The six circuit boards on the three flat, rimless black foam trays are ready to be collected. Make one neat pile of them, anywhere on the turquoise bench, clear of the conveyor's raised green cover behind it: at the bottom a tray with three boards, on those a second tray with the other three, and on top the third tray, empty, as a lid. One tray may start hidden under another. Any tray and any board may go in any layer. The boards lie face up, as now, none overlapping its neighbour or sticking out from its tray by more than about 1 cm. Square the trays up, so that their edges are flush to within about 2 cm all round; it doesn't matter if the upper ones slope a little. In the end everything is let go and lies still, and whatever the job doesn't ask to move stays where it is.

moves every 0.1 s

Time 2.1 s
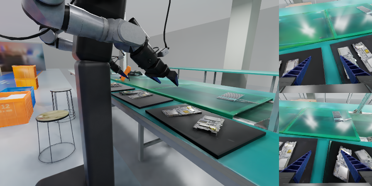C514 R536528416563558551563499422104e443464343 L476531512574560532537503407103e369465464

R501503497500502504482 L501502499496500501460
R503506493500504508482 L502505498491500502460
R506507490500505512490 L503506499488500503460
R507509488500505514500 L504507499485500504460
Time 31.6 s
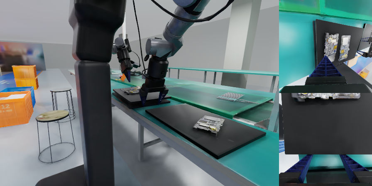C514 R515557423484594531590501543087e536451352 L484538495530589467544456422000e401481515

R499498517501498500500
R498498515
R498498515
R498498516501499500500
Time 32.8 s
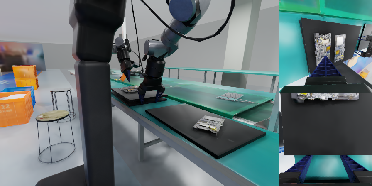C514 R513557433483594530589501546087e537456359 L484538495530589467544456422000e401481515

R500498505
R500498504
R500498504
R500498504
R500498504
R500499503
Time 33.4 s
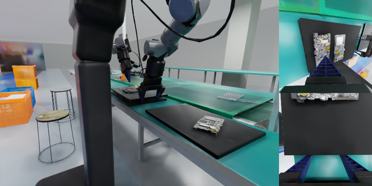C514 R513557434483594530589501546087e537457360 L484538495530589467544456422000e401481515

R500499502
hold
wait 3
R502498497
R504497493
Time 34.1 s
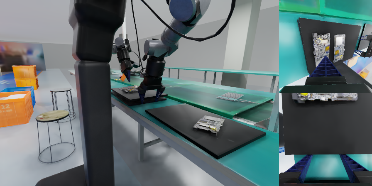C514 R513556434483593531589500546087e537455359 L484538495530589467544456422000e401481515

R507489487
R509482481
R514481477498504500500
R517483474498509500500
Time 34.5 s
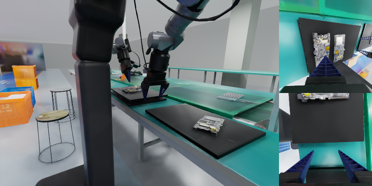C514 R518549427484594531590501543087e538447352 L484538495530589467544456422000e401481515

R516486476498509500500
R514493475497511501500
R515497475497514501500
R517500470496515500500
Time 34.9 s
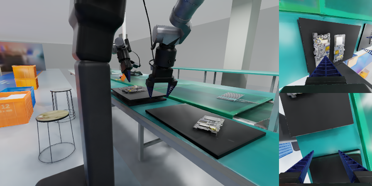C514 R525545417490595531597502526087e536439345 L484538495530589467544456422000e401481515

R519501468496516500500
R513501477497510500500
R514502476497509500500
R518502471497513501500
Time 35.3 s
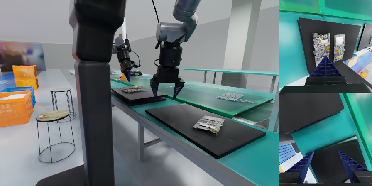C514 R531545408494595530600503509087e533434341 L484538495530589467544456422000e401481515

R517502471497512500500
R517502473497511500500e491491489
R519502469497513501500
R518502472497511500500
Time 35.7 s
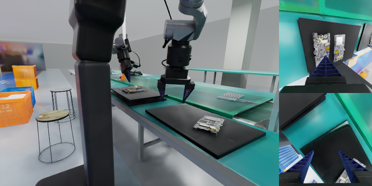C514 R538545398499596528600504492087e530429337 L484538495530589467544456422000e401481515

R517502472496511500500
R518502469496513500500
R517502471497511500500
R516501472497511500500
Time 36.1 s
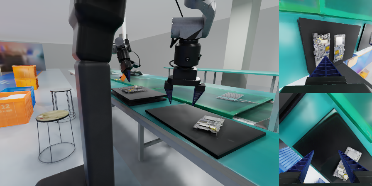C514 R545545389503597525597504476087e529425335 L484538495530589467544456422000e401481515

R519501467496513500500
R516502471497511500500
R516502472497512500500
R517502469496515501500
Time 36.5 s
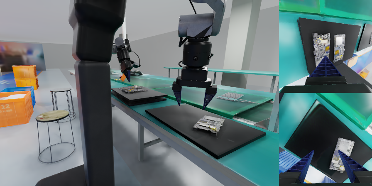C514 R552545379506598521591503459087e528422334 L484538495530589467544456422000e401481515

R512502476496510500500
R510502480497507500500
R510503478498508501500
R512503477498508500500
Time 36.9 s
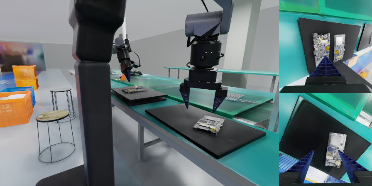C514 R557546372509598518585502448087e528422334 L484538495530589467544456422000e401481515

R507502481497505500500
R505503485498504500500
R504504486498504501500
R504504486498503501500
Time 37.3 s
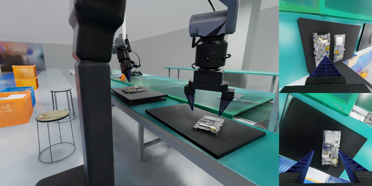C514 R560547368510598516582501443087e528422334 L484538495530589467544456422000e401481515

R503503488498502500500
R503503489498503500500
R501503490499503501500
R501503489
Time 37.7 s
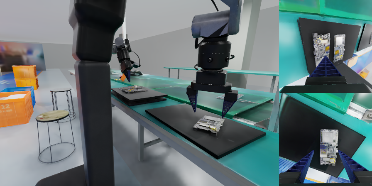C514 R562547366510598515581501441087e528423334 L484538495530589467544456422000e401481515

R502503489498502500500
R501503491
R499502494
R499501494
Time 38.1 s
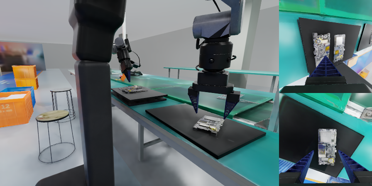C514 R562548365510598515580501440087e528423334 L484538495530589467544456422000e401481515

R498501494
R498501494
R498501495
R499501496
R499500497
R499500498
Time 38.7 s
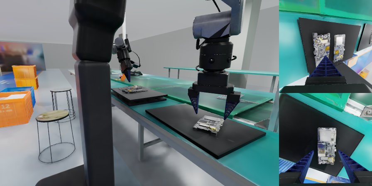C514 R562548364510599514580500440087e528423334 L484538495530589467544456422000e401481515

hold
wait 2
R500503500500501500500
R501505499500502500500
R501506499501503501500
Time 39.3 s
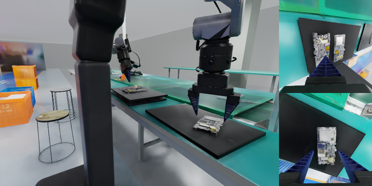C514 R562549364510599514578501438087e528424334 L484538495530589467544456422000e401481515

R502505499
R502505500
R501505501
R500505501
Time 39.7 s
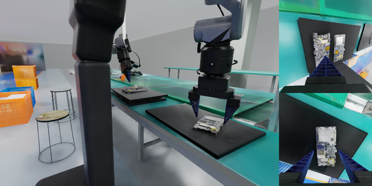C514 R562551363509599514578501437087e528426334 L484538495530589467544456422000e401481515

R501506501
R501506501
R501505500
R501504500
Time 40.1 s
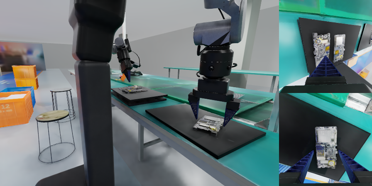C514 R562554363509599514578501437087e528428335 L484538495530589467544456422000e401481515

R501504500
R501504500
R500504500
R500504501
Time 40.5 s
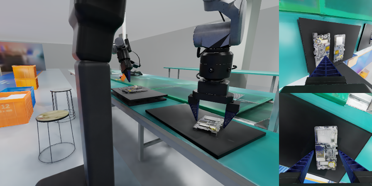C514 R562555363509599514578501437087e528429335 L484538495530589467544456422000e401481515

R501504501
R501503501
R500500500
hold
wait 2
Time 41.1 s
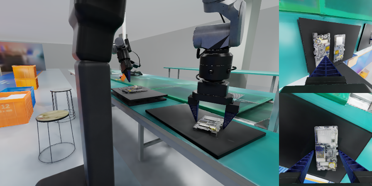C514 R562556363510599514578501437087e529429335 L484538495530589467544456422000e401481515

R500499500500500500460
R500497500500500500460
R499498501500500500460
R500499501500500500460
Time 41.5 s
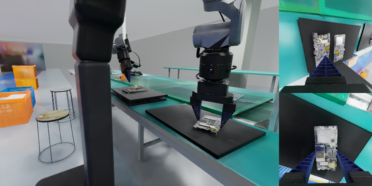C514 R562555363510599514578501437071e528428335 L484538495530589467544456422000e401481515

R500495501500500500460
R500491501500500500460
R501483502
R502476503
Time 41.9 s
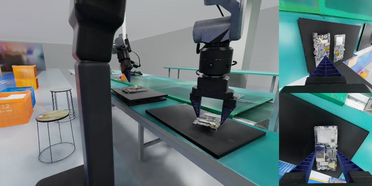C514 R561550363509599513577501437071e528425334 L484538495530589467544456422000e401481515

R503484503
R501495503
R500499503
R501499503
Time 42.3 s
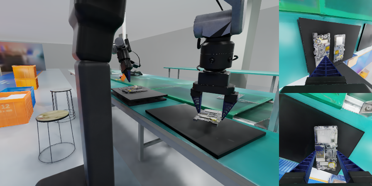C514 R562548363510599513577501437071e527422334 L484538495530589467544456422000e401481515

R501499503
R501499502
R501499502
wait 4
R493493511500502500490
R486487523500503500490
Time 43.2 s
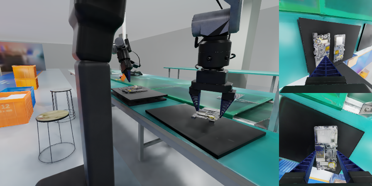C514 R560546366510599513576501435071e527421334 L484538495530589467544456422000e401481515

R489490519
R488490519501501500490
R485487522500504500490
R482485530501503500490
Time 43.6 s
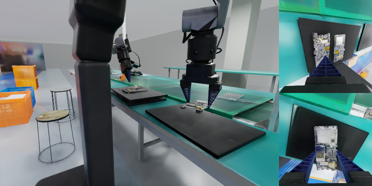C514 R554541375511599513573501432071e527419334 L484538495530589467544456422000e401481515

R482488529500503500490
R481492530500503500490
R480494532501503500490
R480496532501503500490
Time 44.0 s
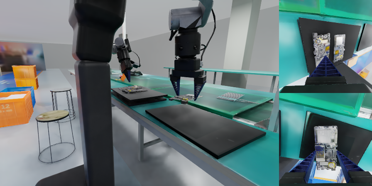C514 R547538387512599512569501427071e529422335 L484538495530589467544456422000e401481515

R480498532501503500490
R480499532501503500490
R488500519
R488500519500501500490e503520505
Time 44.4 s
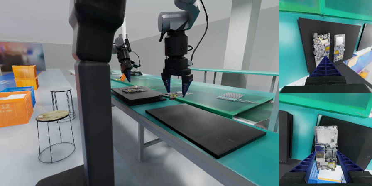C514 R540537397513598512566501425071e532430339 L484538495530589467544456422000e401481515

R485500524499503500490
R478500532501503501490
R489500518
R488499519501502500490
